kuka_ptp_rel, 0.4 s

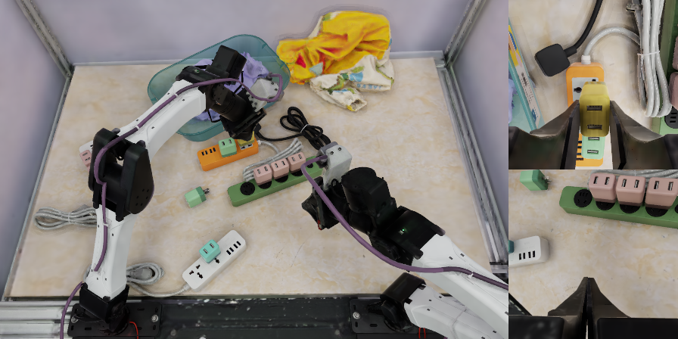R joints 40 44 32 -18 -3 15, 200 -117 157, 62 59 -51, 55 -79 -26, 0. L joints -30 129 116 -51 20 34, 428 13 100, 18 -50 -84, -93 -36 1, 26. Camera -171 -41 951, 50 4 -87, 0 -100 -5

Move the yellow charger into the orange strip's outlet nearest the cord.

R: PTP_REL {A1 -0.29, A2 0.15, A3 -0.12, A4 0.17, A5 -0.24, A6 -0.15}
L: PTP_REL {A1 0.25, A2 -0.20, A3 -2.21, A4 1.87, A5 0.12, A6 0.25}
L: GRIP(0.0)
